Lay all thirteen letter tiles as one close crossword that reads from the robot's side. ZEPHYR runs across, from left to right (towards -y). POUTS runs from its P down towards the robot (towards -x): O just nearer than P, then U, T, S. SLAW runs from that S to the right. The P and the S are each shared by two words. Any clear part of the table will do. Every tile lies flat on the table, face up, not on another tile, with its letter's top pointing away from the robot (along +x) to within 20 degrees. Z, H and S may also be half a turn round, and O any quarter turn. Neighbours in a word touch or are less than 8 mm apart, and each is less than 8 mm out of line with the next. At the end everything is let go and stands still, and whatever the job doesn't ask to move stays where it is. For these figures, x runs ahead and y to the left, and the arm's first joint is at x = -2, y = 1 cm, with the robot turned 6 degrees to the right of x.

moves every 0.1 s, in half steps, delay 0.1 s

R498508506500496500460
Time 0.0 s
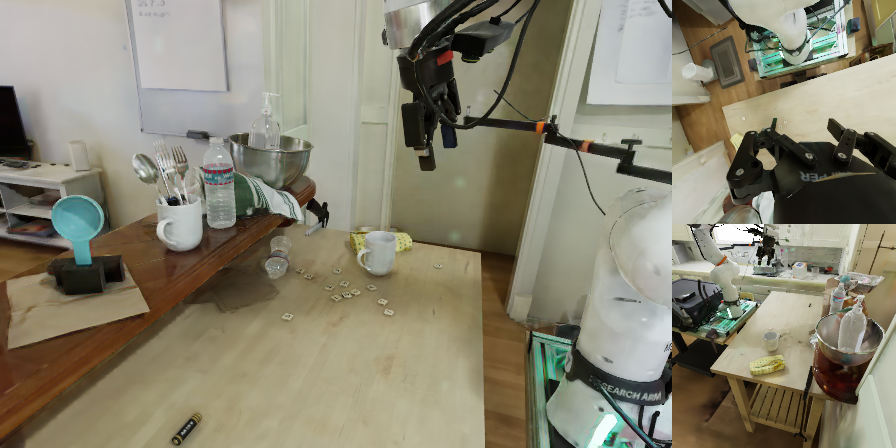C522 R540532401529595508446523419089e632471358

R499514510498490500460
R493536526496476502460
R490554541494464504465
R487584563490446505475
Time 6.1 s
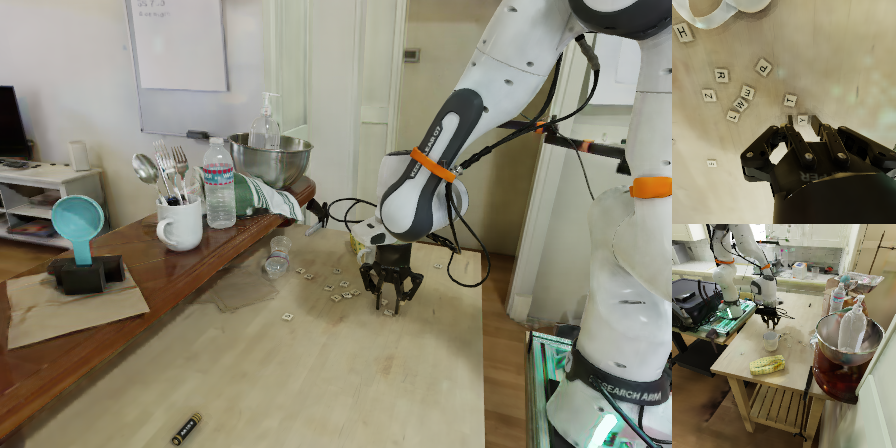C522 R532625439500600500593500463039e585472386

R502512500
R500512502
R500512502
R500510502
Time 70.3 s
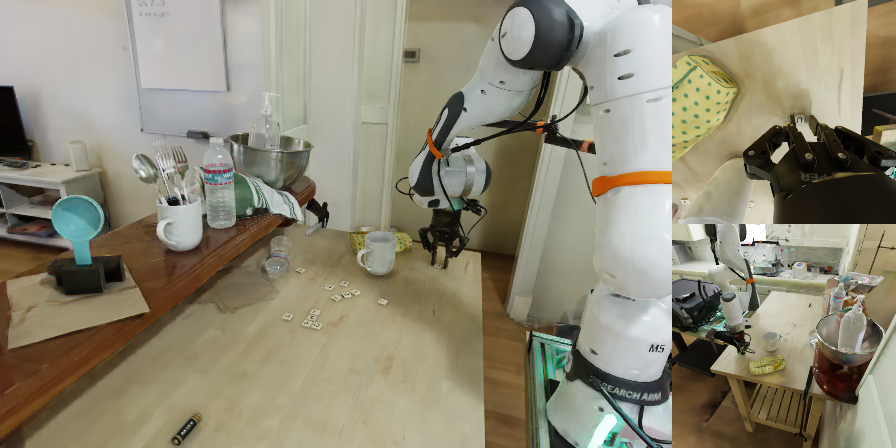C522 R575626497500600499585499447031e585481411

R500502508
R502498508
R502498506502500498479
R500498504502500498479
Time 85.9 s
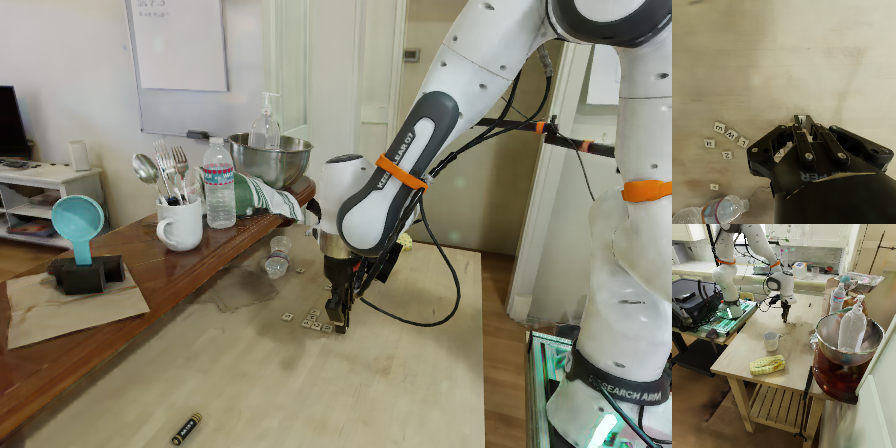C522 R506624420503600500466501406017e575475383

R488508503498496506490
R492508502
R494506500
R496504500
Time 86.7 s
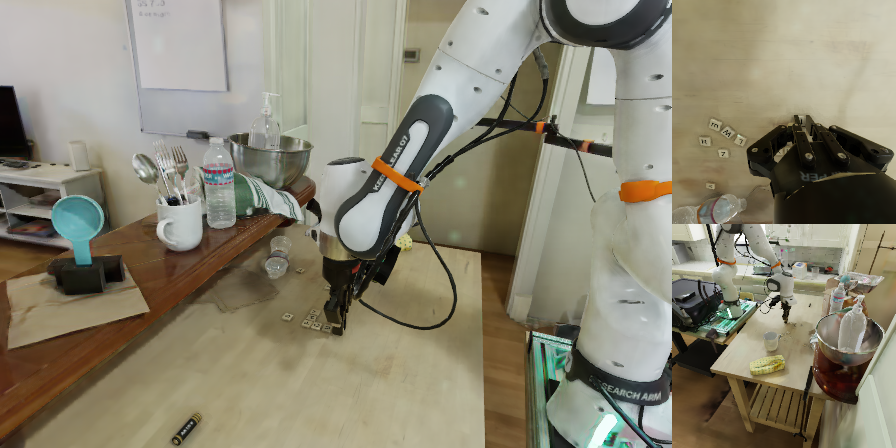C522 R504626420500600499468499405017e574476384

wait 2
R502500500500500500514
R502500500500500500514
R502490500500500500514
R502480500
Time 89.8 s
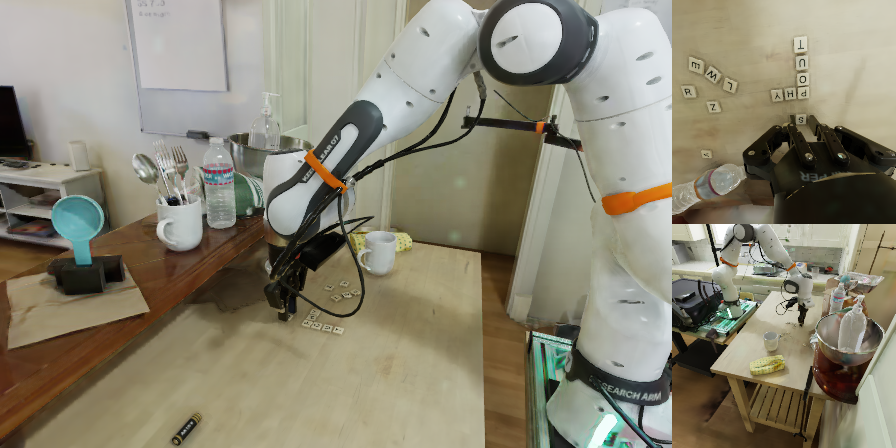C522 R477625431500600499457499410031e558487387

hold
hold
R502498504
R502498502
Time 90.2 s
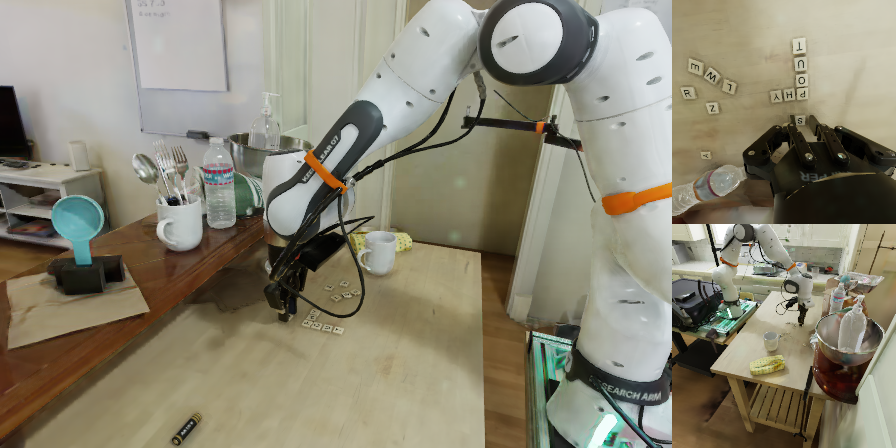C522 R477625431501600499457499410031e558487387

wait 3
R500502502
R498506502
R498508502
R498510502
R498510502
R498510502
R498510502
R498510502
R496508502
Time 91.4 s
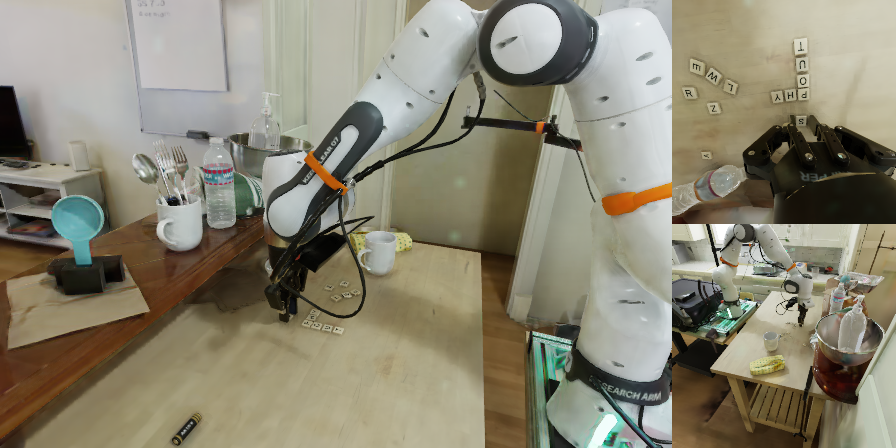C522 R477626431501600499457500410031e557487387

R496504502
R494502502
R494500502
R494498502
R494498502
R496498500500500502479
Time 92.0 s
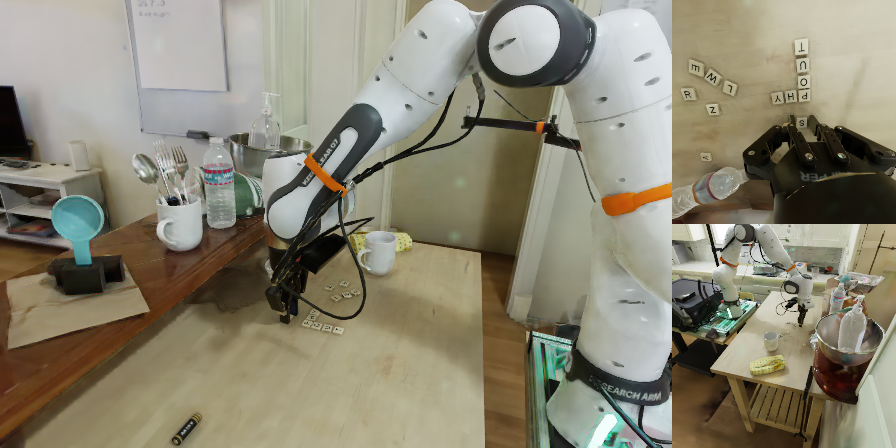C522 R477626431502600499457500410031e557487387

R498498500500500502479
R498500500500500502483
R500500498500500502493
R502500498500500500493
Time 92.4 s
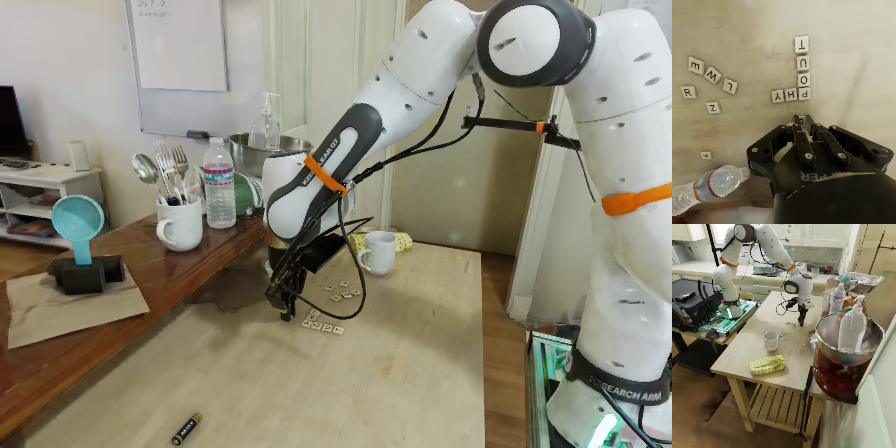C522 R477626431501600500457500410017e557487387

R502500498498500500493
hold
R502500498
hold
hold
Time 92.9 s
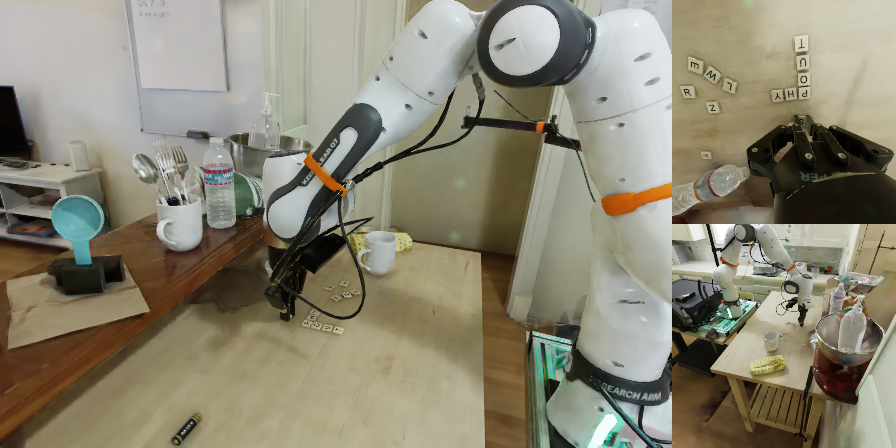C522 R477626431501600500457500410017e557487387

hold
hold
hold
hold
hold
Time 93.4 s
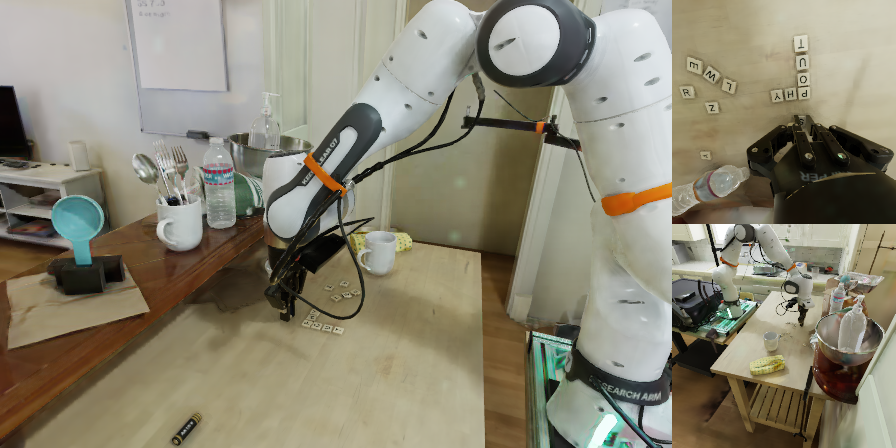C522 R477626431500600499457500410017e557487387

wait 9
R502492498
R502486498
R502478498
R500472498
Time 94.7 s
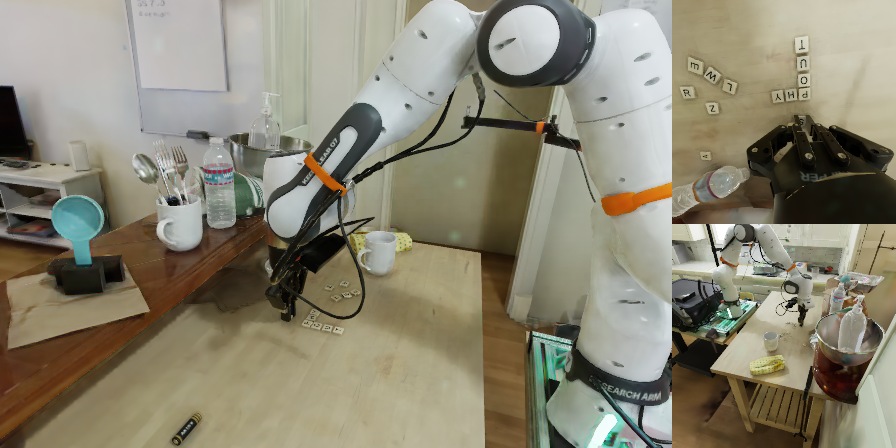C522 R477626431501600499457499410017e558487387

R518464493502498500490
R537456486
R586460469502494500490
R630464453502490500490
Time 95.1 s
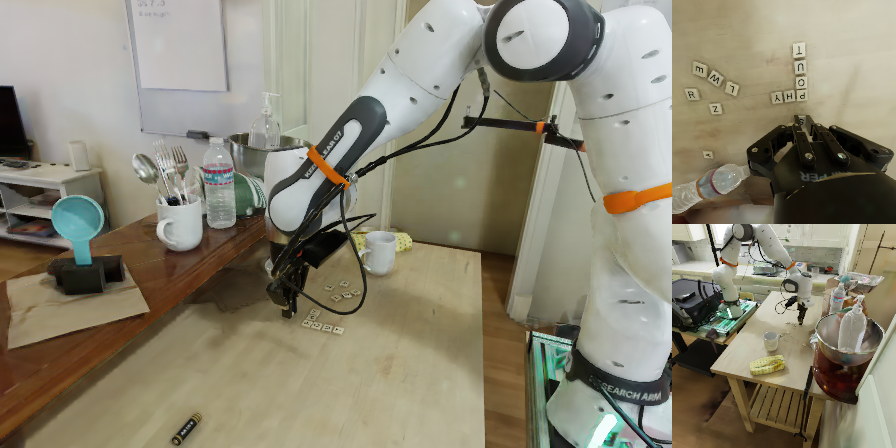C522 R480623429501600498457498410017e562484386

R661474443504486500490
R673480440506486504490
R647492448506486506490
R616500456506486506490
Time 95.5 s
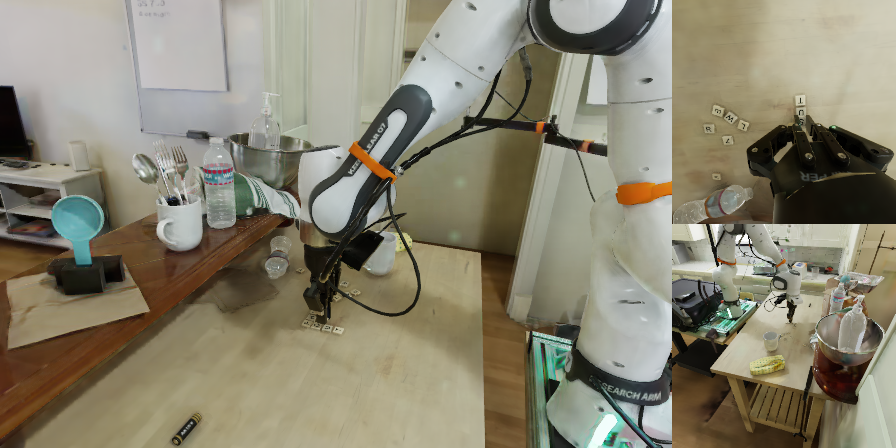C522 R502622421503600497462499407017e573476384

R569504474504486506490
R532506490506490506490
R506506502506492506490
R496506506506494506490
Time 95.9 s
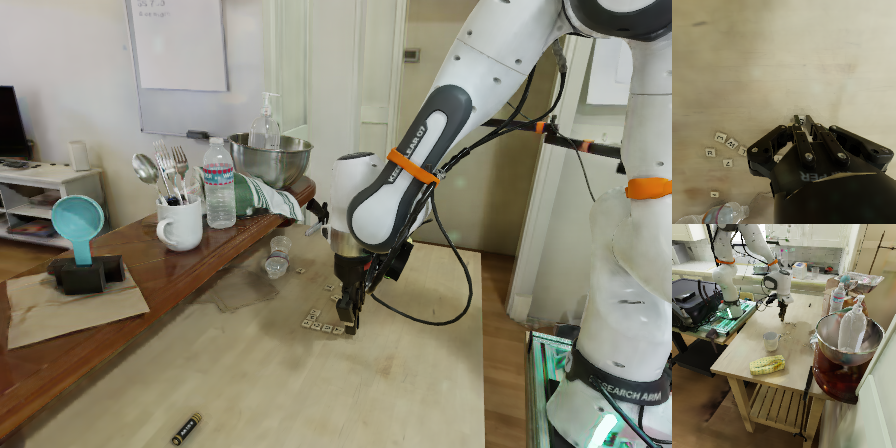C522 R511623417503600497467498406017e580473383

R492506508506496506490
R492508508506498506490
R492510508504498504490
R490510509504498504490
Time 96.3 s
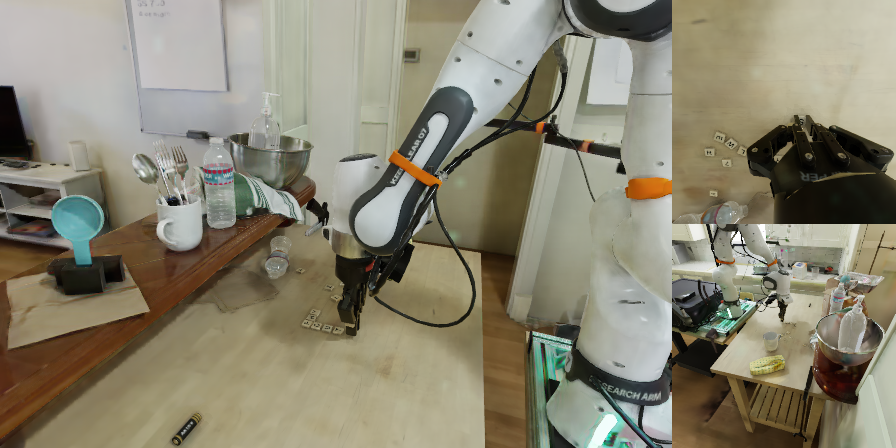C522 R511624417502600497468498405017e579473383

R490510509504498504490
R488510509504500504490
R488508509504500504490
R486508509504500504490
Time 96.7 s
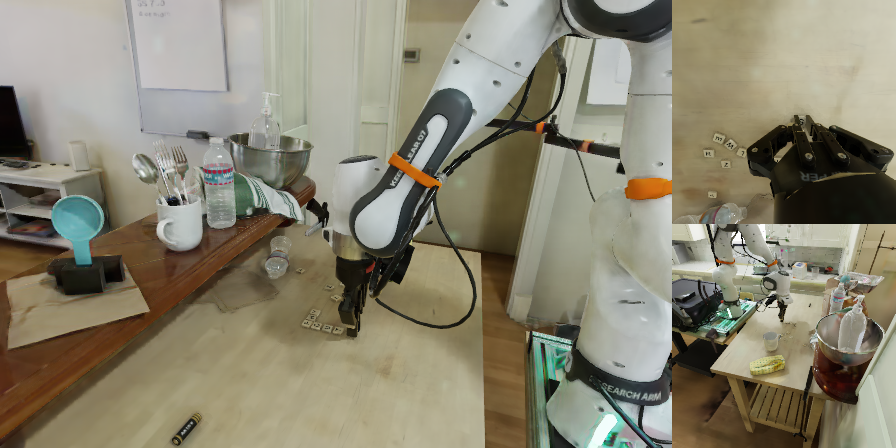C522 R512625417503600497468498405017e579473383

R486506509504500504490
R486504509504500506490
R486504509504500506490
R486504507504500504490
R490504505
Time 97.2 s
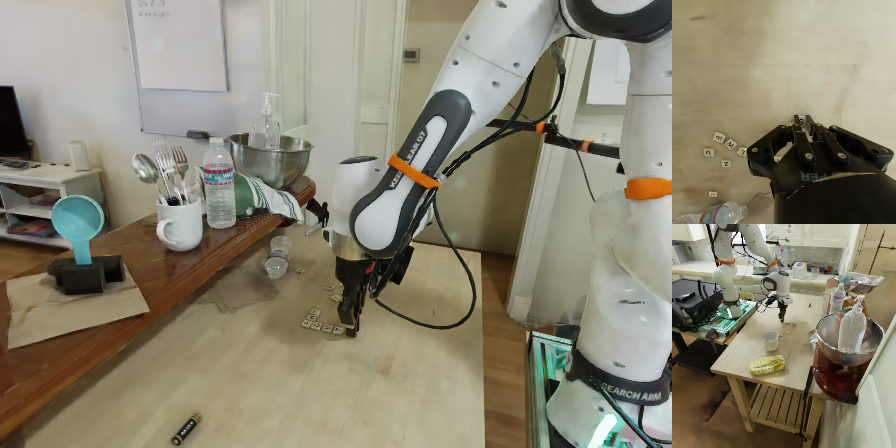C522 R511625418501600498468499405017e578473383

R494504504
R496502504
R496500504
hold
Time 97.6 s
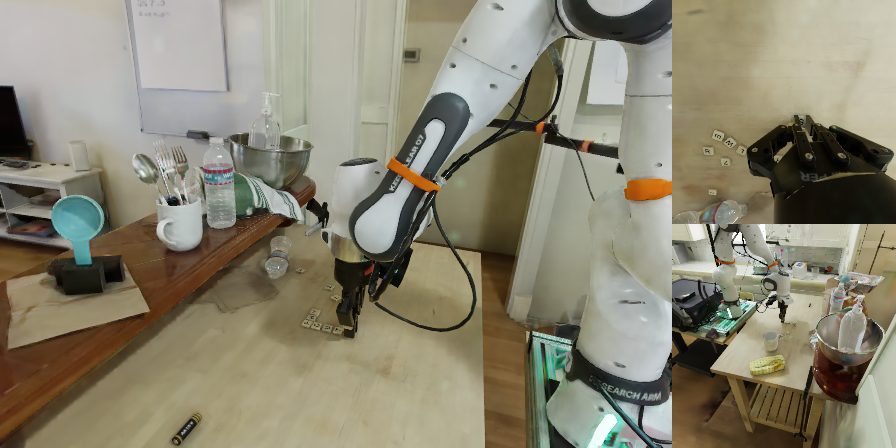C522 R510625418501600499469500405017e578474383

hold
hold
hold
hold
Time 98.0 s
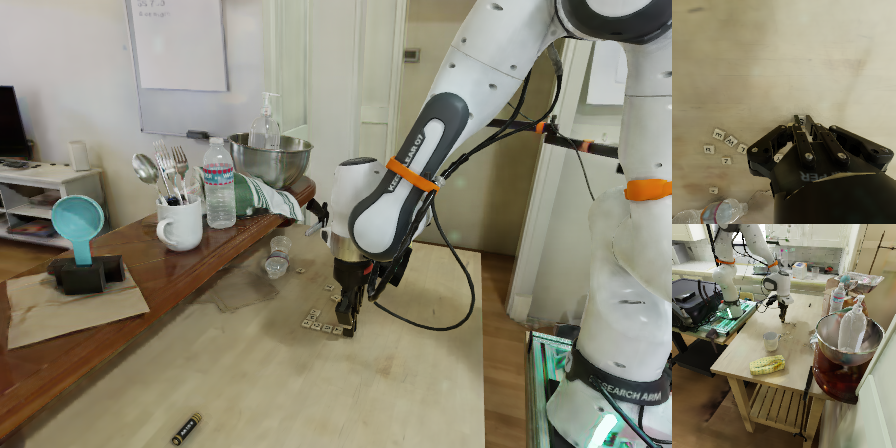C522 R510625419501600500468500405017e578474383

hold
R502500498500500500514
R502502498500500500514
R502492498500500500514
R502482498
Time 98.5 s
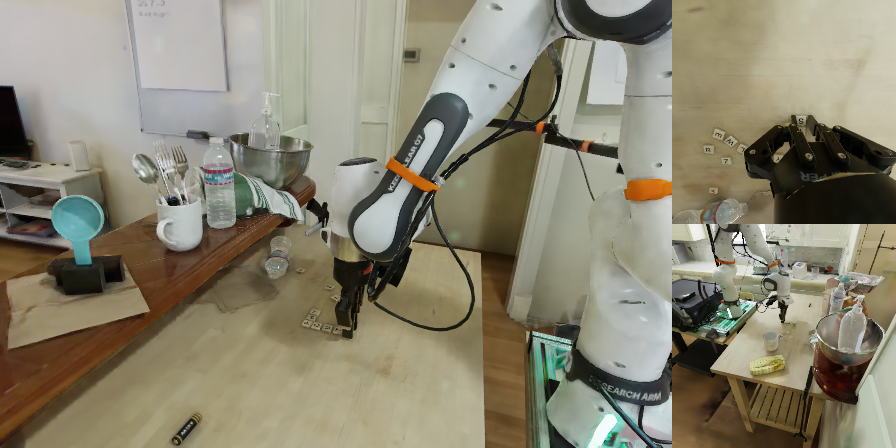C522 R510625419501600499469500405031e577474383

R497472518500490500500
R494460538500478500500
R487460585500448500500
R481462625500422498500
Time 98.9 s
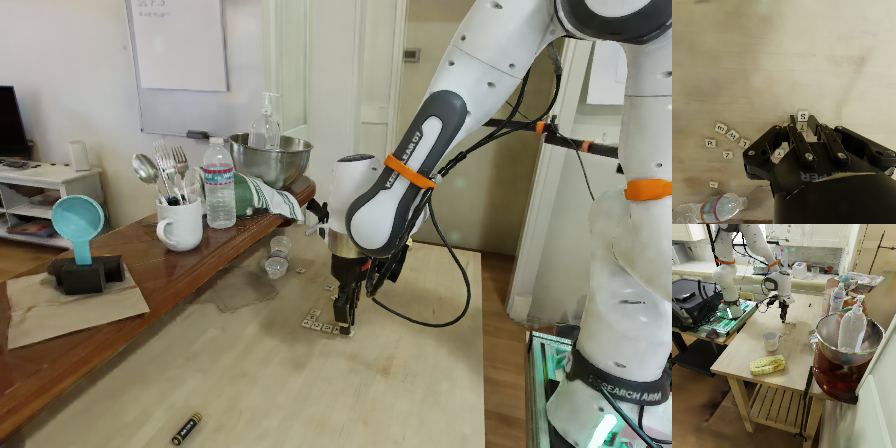C522 R507623423500600500477500403031e577474384

R477474658500402498500
R471490672500392496500
R474512642500390496500
R474528606498390494500
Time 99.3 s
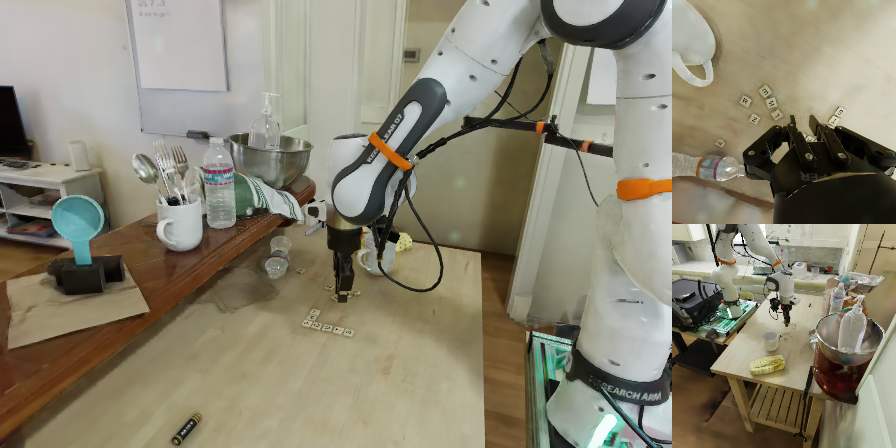C522 R505618447499600502527502404031e575476389

R479536551496410496500
R485534517496432496500
R492524498496458498500
R496514494496476500500
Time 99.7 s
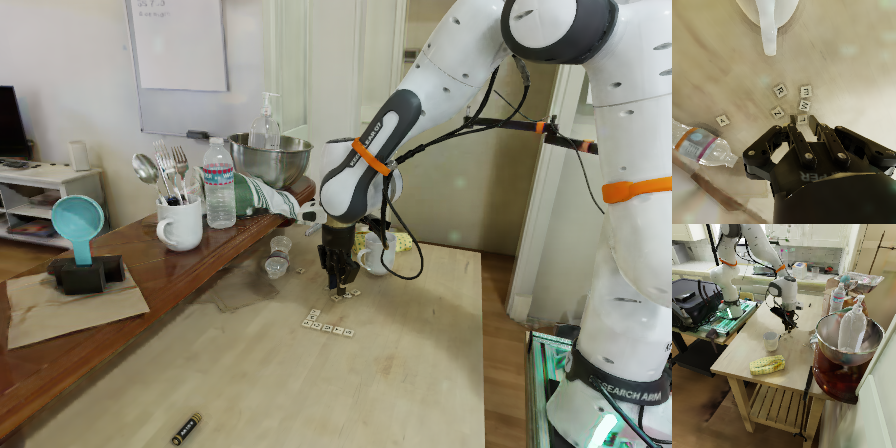C522 R503623453502600501561500420031e570480395

R500506496498486502500
R502502500498492502500
R504502500498494502500
R504502500498494502500
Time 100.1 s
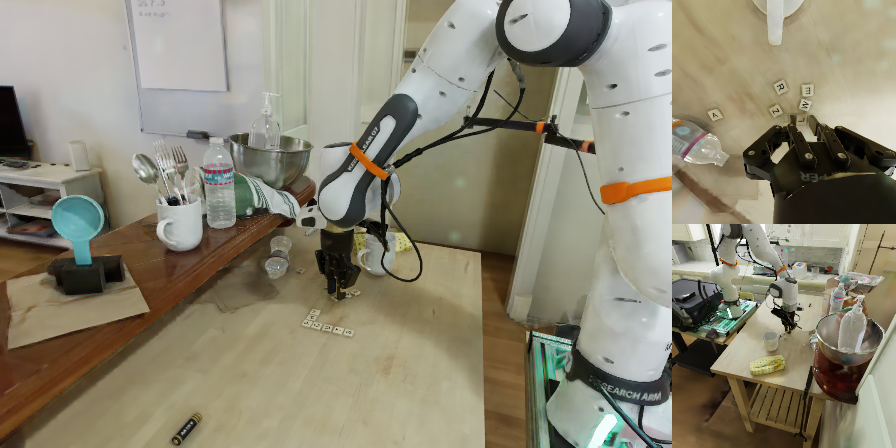C522 R503625452502600501564499423031e569481395

R504502500
hold
hold
hold
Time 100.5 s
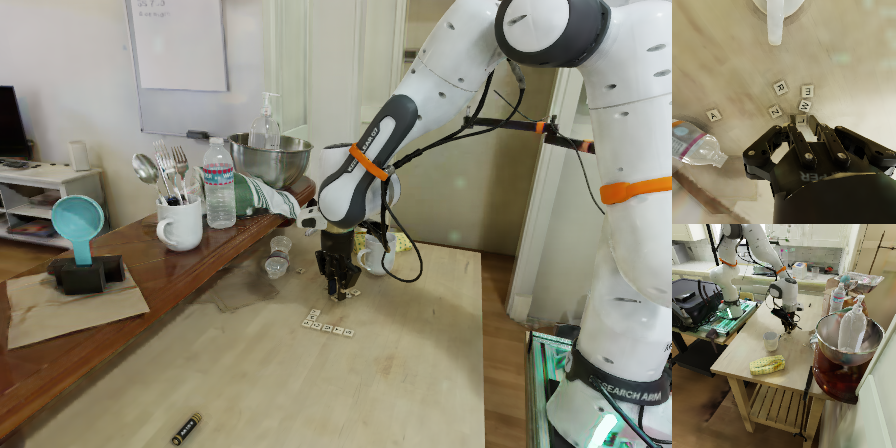C522 R503625452502600501564499424031e569481395

hold
hold
hold
R500496496
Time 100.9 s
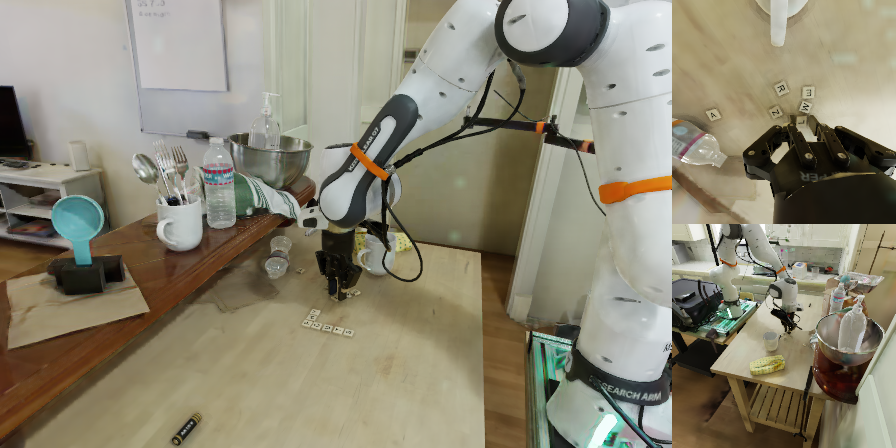C522 R503625453502600500566499425031e569481396

R500498496
R502498496
R502496498
R502496498
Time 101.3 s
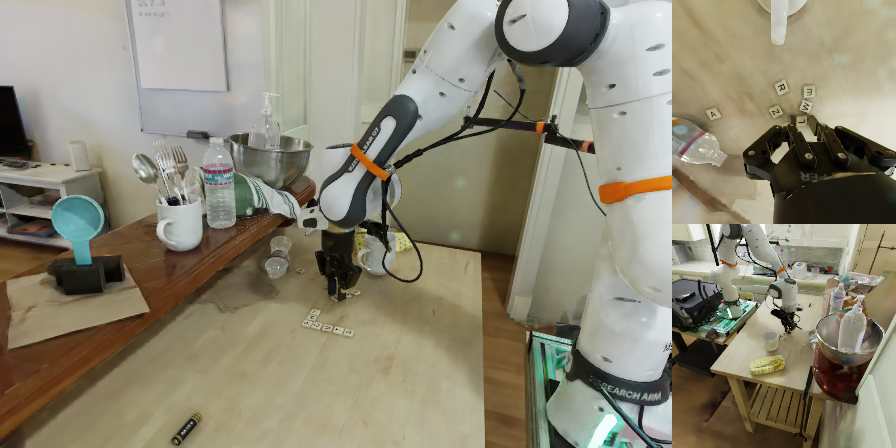C522 R503625452501600500566499425031e569481396

R502496498
R502496498
R502496498
hold
hold
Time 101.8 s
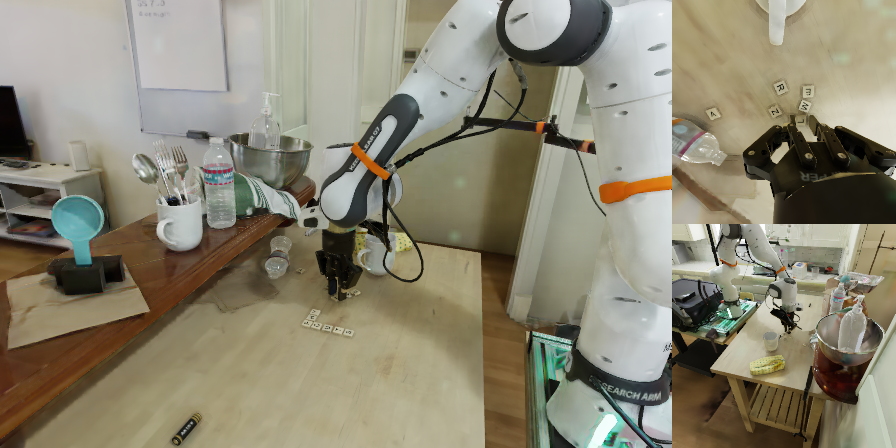C522 R503625452501600500566499424031e569481396

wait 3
R498504500
R496508502
R496510502
R496512502
R496514502
R496514502
R496512502
R496512502
R496512502
R496510502
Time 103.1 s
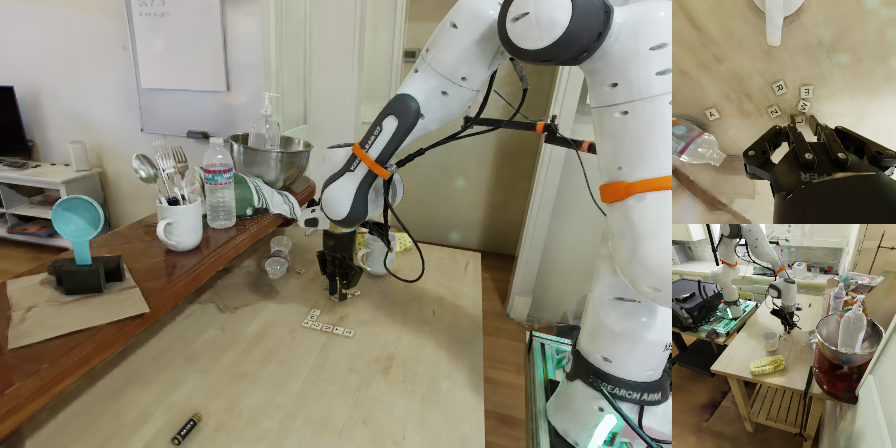C522 R504625452501600500565499424031e569481396

R496508502
R496504502
R496500502
R496498502
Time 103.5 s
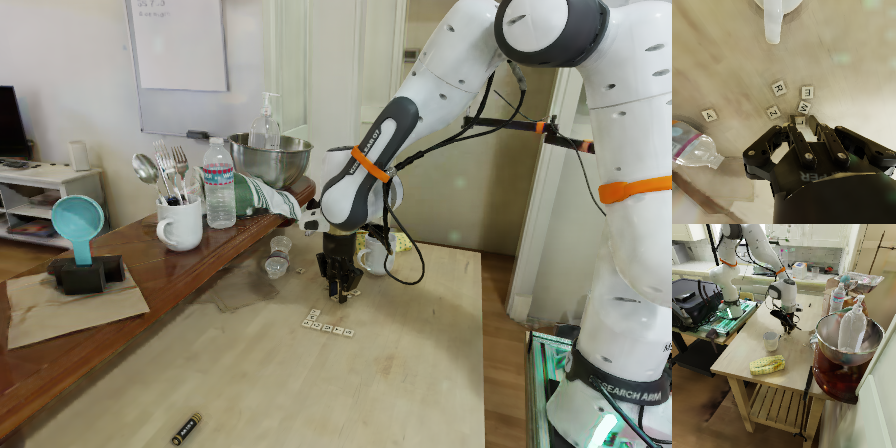C522 R504626452501600500566499424031e569482396

R496498502500500500479
R498498502500500500479
R498498500500500500483
R500498500500500500493
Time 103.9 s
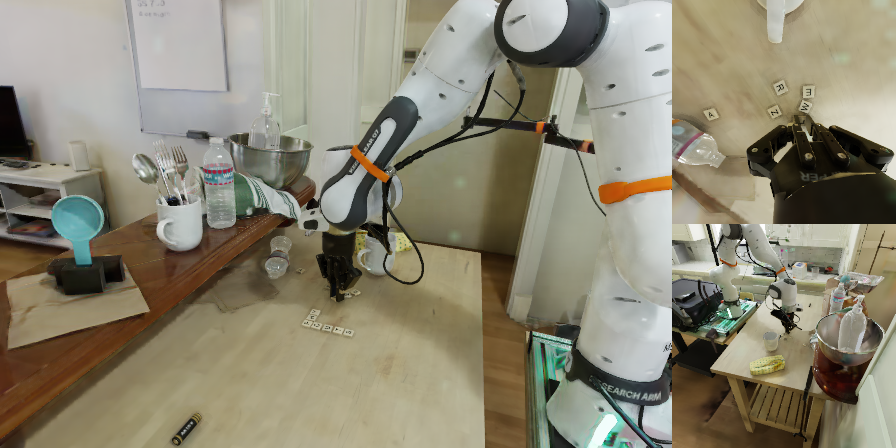C522 R503626452501600500566500424017e569482396

R500500500500500500493
R502500500500502500493
R502492500
R502486500
R502478500
R504472498
R523462443500484498490
R542452388500468498490
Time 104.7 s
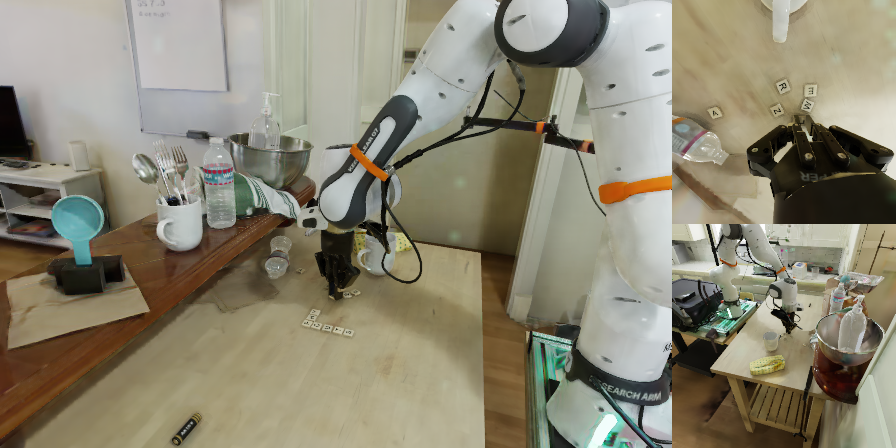C522 R502625452500600501566501425017e570480394

R563466338500442498490
R578480313500422498490
R569492362500424500490
R554498421502432502490
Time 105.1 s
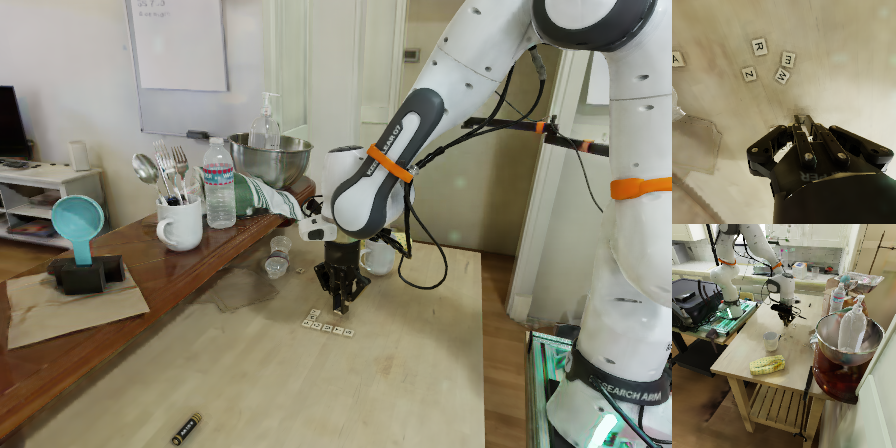C522 R507624428502600499587498450017e575476389

R537500474504454502490
R526500499504474502490
R518500503504488502490
R516500503504494502490
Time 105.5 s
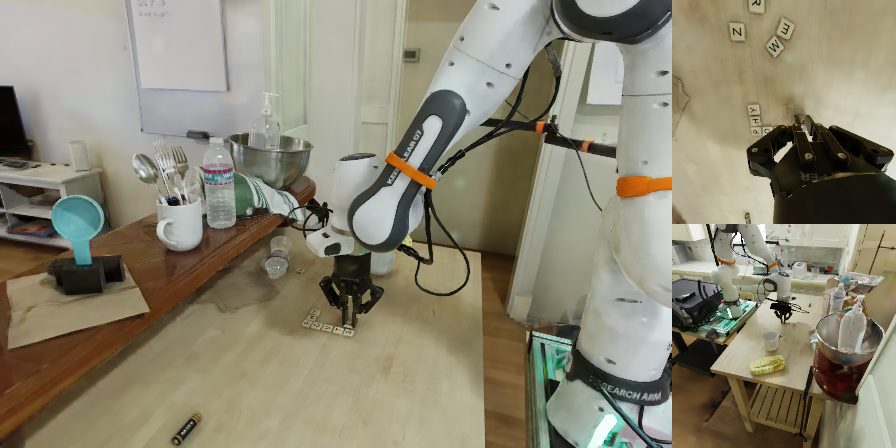C522 R510624424501600499594499466017e578474386

R514502501
R514502501
R514502501
R512504499
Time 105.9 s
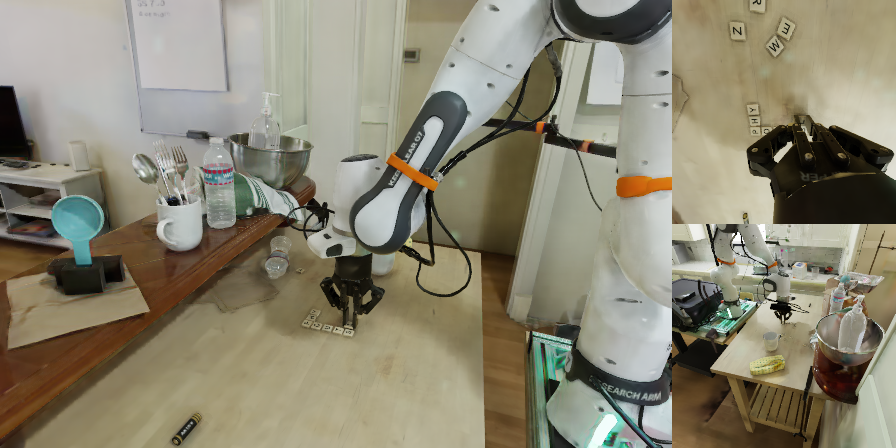C522 R510625424500600500594500467017e578474386

R512502501
R512502501
R512502501
R512502501
R510500501
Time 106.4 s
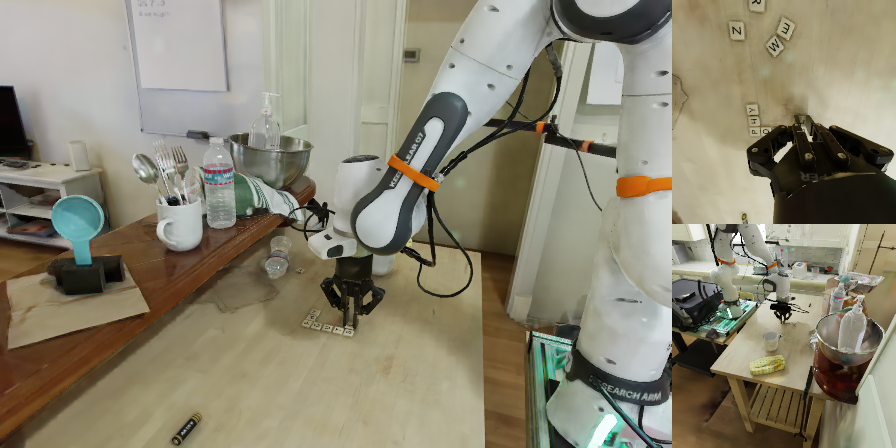C522 R511625424500600500595500468017e578474386

R508498500
R504496500
R502496498
R500494498
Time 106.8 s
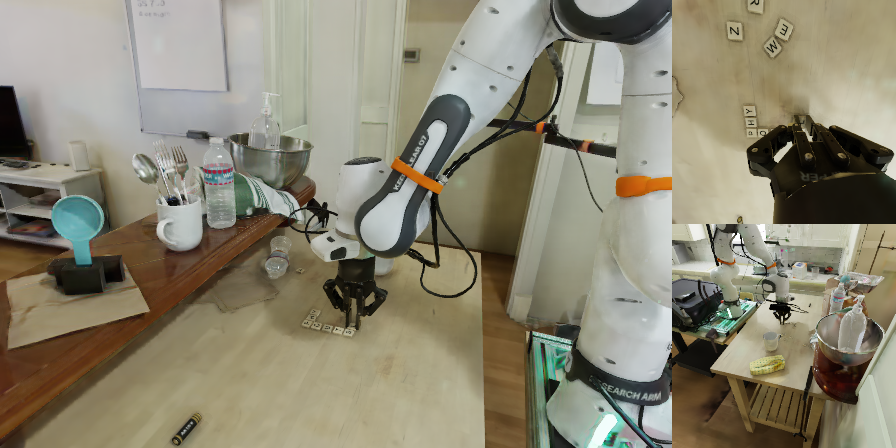C522 R512626425500600501595500469017e579474387

R500494498
R500494498
R500496498
hold
hold
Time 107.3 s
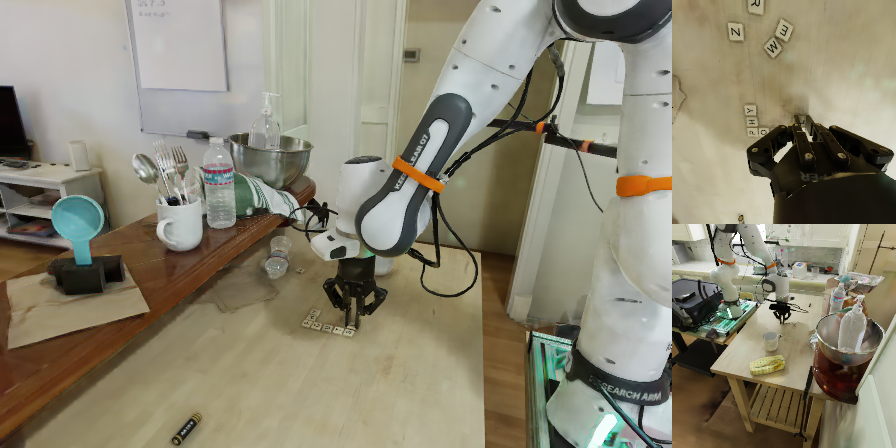C522 R511625425500600501595500468017e579474386

hold
hold
hold
R500500500498498498514
R500502500498498498514
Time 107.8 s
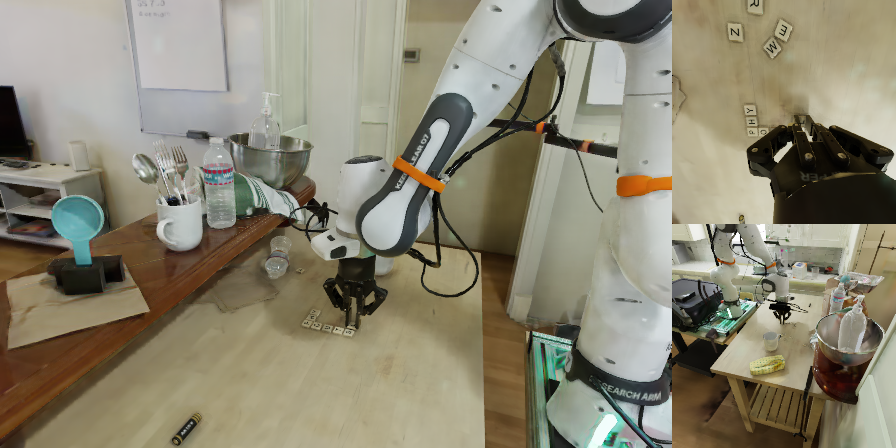C522 R512625424500600501595500468017e579474386

R500492500498498498514
R500484500
R495474512500506498500
R489468523500514498500
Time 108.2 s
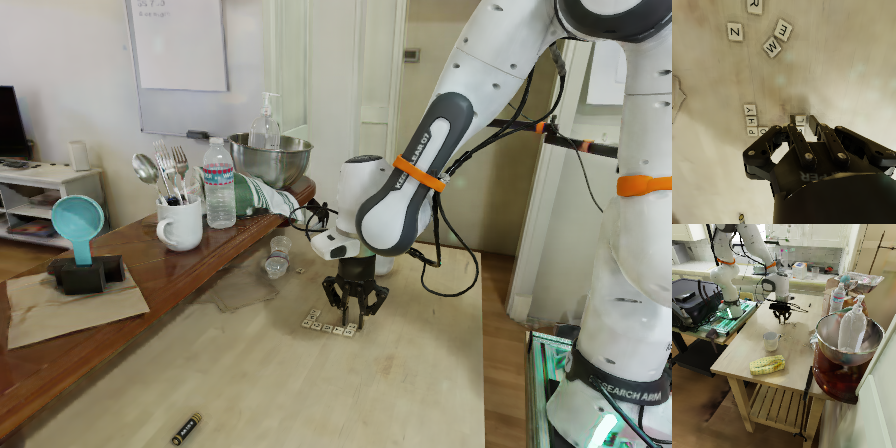C522 R512624424500600501595500467031e580473386

R471470556500534498500
R457474585498552498500
R437482626498576498500
R420494651498594498500
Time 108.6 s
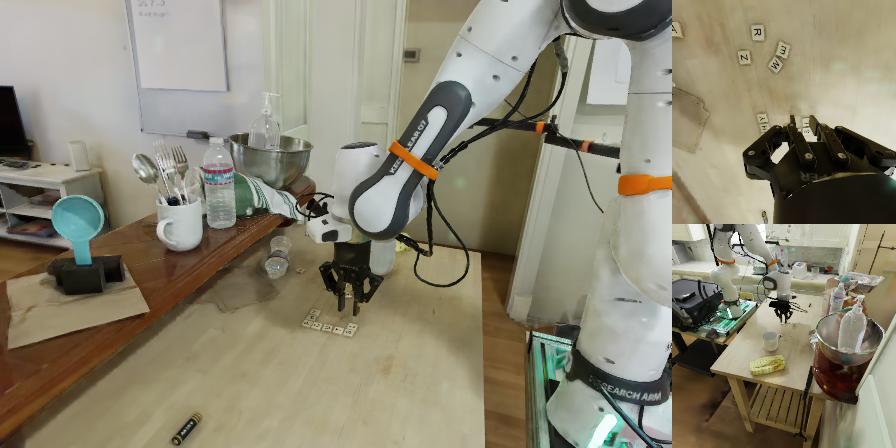C522 R508618434499600502585501447031e579474388

R405508667496608498500
R395520672496614496500
R389530674496616496500
R387536674496616496500
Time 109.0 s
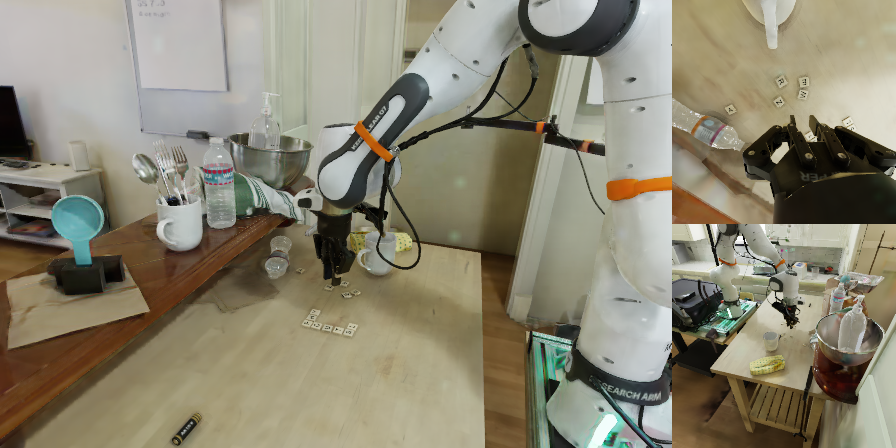C522 R497615458499600501542501409031e570481395

R394540656496614496500
R402540642496614498500
R420544605498600498500
R434546576498588498500
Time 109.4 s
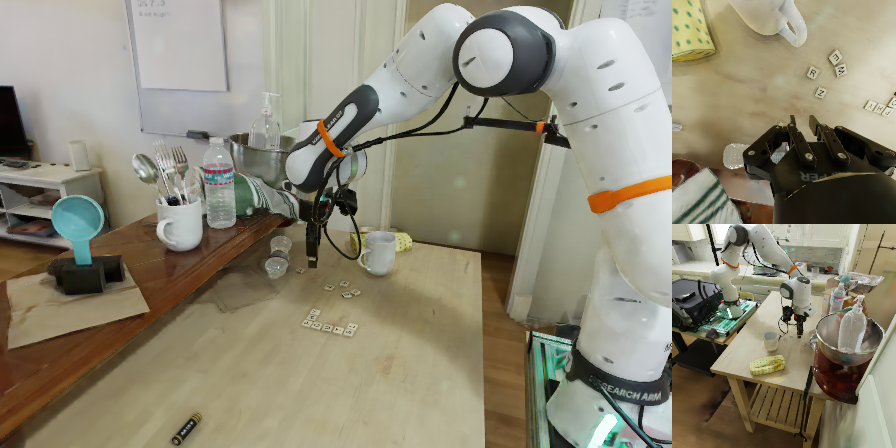C522 R486617479500600500484500401031e558493402

R454544543498564498500e451570527
R469540520498546498500e467550518
R478532505498526498500
R486526499496514498500
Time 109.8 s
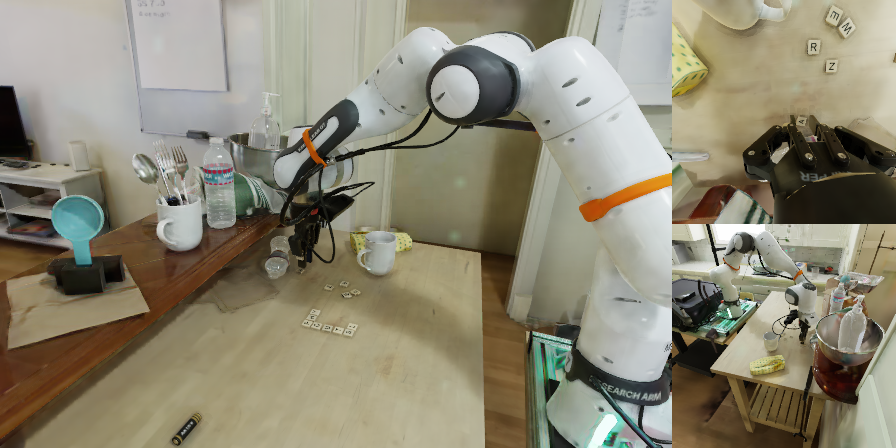C522 R482622484501600501457501410031e553500406

R488522497496506500500
R490520495
R490520495
R492520492
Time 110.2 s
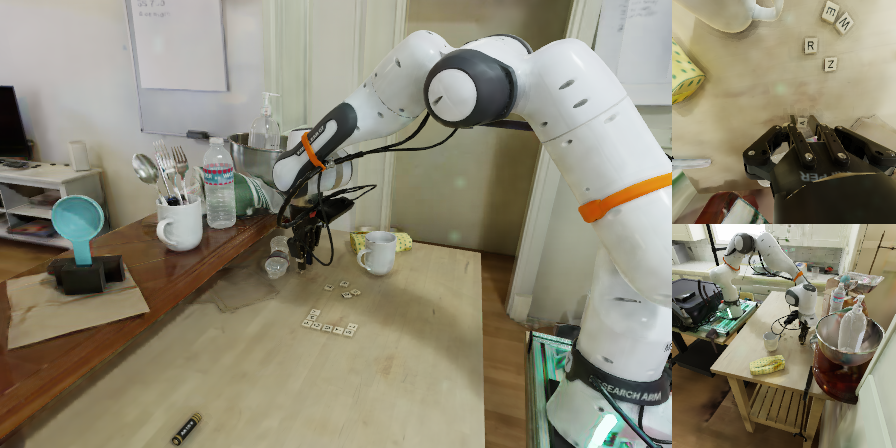C522 R482623484501600500455501411031e552500406

R490520493
R490518495
R490518495
R490516495
R490516495
R492514496
R492510500
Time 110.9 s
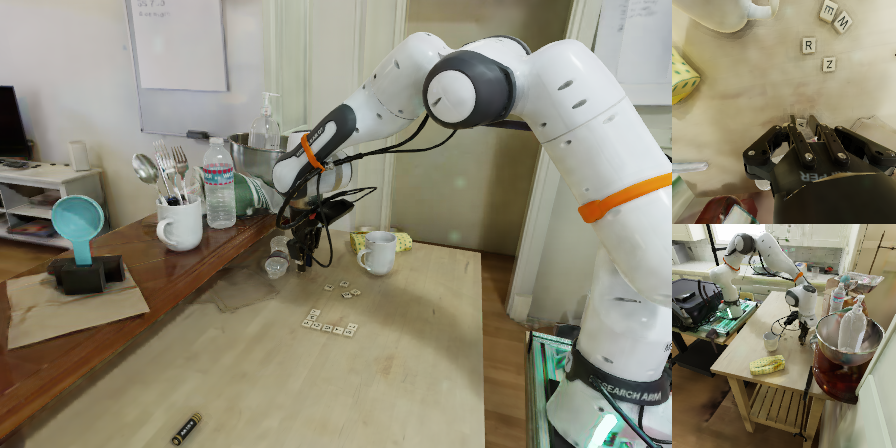C522 R482624483501600499454500411031e552501406

R492506502
R492500504
R496498502
hold
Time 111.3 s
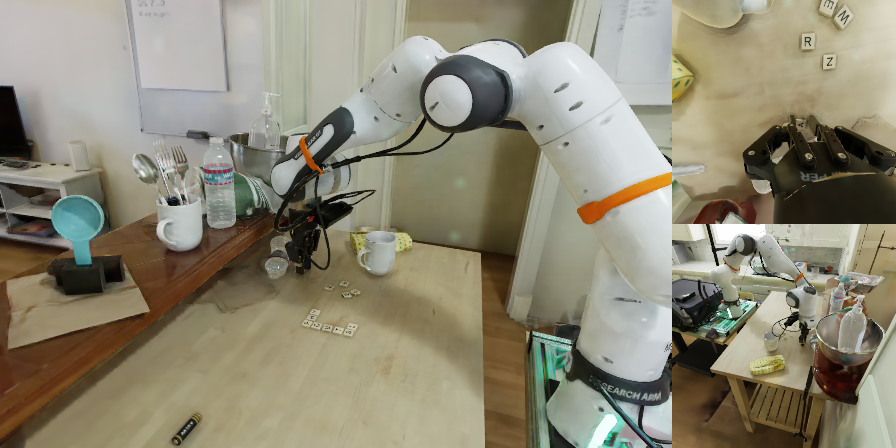C522 R481625483500600499454499411031e551502406

hold
hold
hold
hold
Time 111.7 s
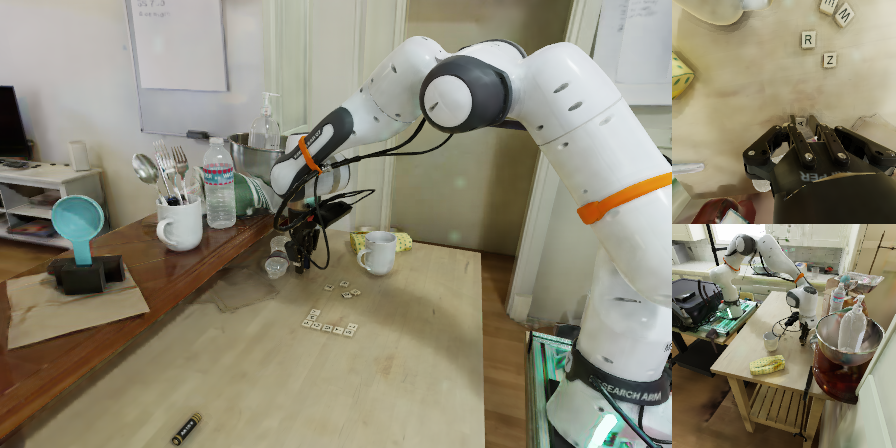C522 R481625483500600499455499411031e551502406

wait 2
R502504500
R500508502
R500508502
R500510504
R498508504
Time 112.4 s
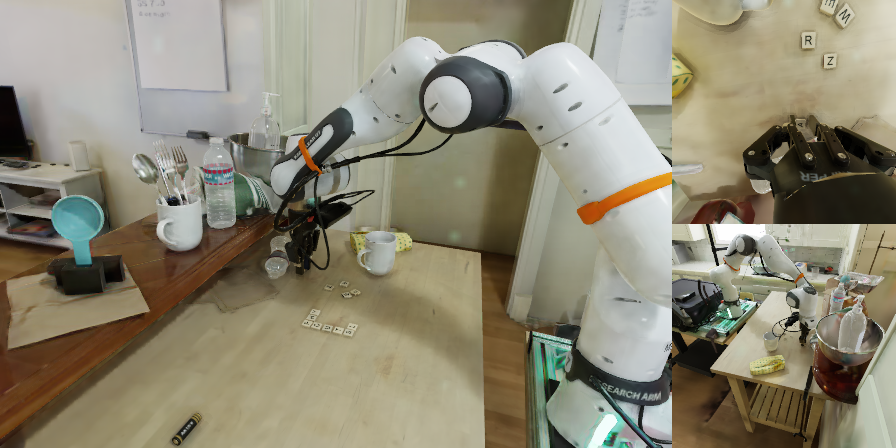C522 R481626483501600499455499411031e551502406

R498506504
R496504504
R496504504
R496502504
R496502504
R498502504
hold
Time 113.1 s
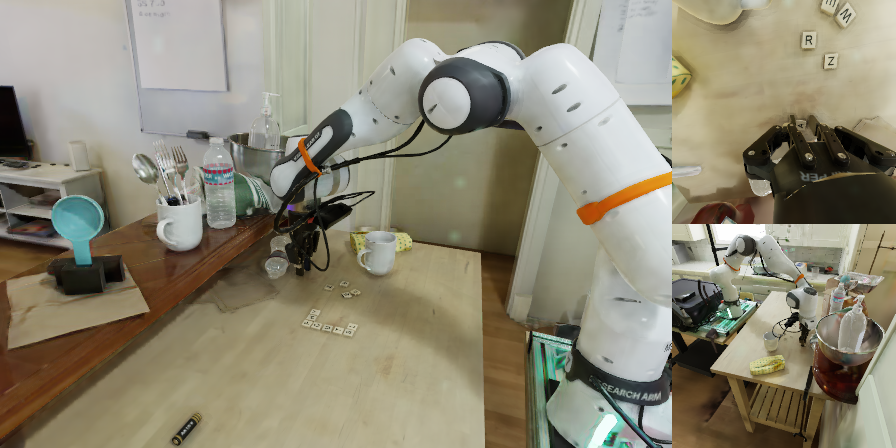C522 R481626483501600498455499411031e551503407

R500500502
hold
R500498502502500500479
R500498502502500500479
R500498502502500500483
